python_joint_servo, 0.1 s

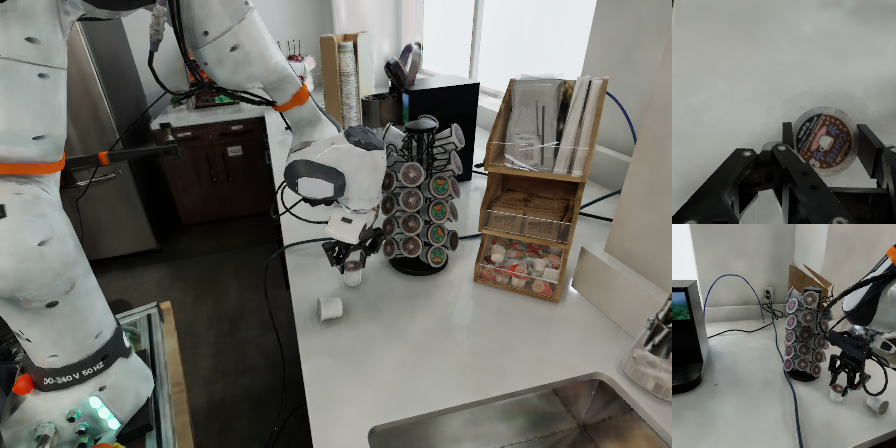R joints 16 20 -8 -134 44 151 62, 503 95 47, 2 31 -95, 100 -8 0, 50. Camera 196 -556 561, 34 80 -49, 90 -44 -9
arm.servo_j([0.273, 0.355, -0.140, -2.342, 0.774, 2.643, 1.086])
arm.gripper.move(0.050)

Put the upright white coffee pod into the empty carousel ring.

arm.servo_j([0.310, 0.223, -0.176, -2.410, 0.649, 2.618, 1.158])
arm.gripper.move(0.009)
